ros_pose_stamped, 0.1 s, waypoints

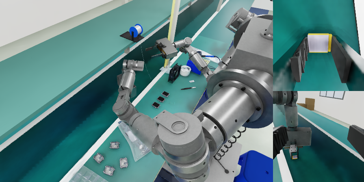R 499 -128 281, 56 82 -10, 82 -55 12, 77. L 534 103 15, 0 0 -100, -94 33 0, 27. Camera 23 741 904, 39 -59 -71, -83 -56 0
right_pose: {position: {x: 0.4986, y: -0.1278, z: 0.2812}, orientation: {x: -0.634, y: -0.385, z: -0.611, w: 0.275}}
right_gripper: {position: 0.0774}
left_pose: {position: {x: 0.5338, y: 0.1034, z: 0.0147}, orientation: {x: 0.579, y: -0.816, z: 0.000, w: 0.000}}
left_gripper: {position: 0.0270}

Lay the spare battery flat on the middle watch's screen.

right_pose: {position: {x: 0.4987, y: -0.1279, z: 0.2812}, orientation: {x: -0.634, y: -0.386, z: -0.611, w: 0.276}}
right_gripper: {position: 0.0776}
left_pose: {position: {x: 0.5339, y: 0.1035, z: 0.0347}, orientation: {x: 0.578, y: -0.816, z: 0.001, w: 0.001}}
left_gripper: {position: 0.0219}
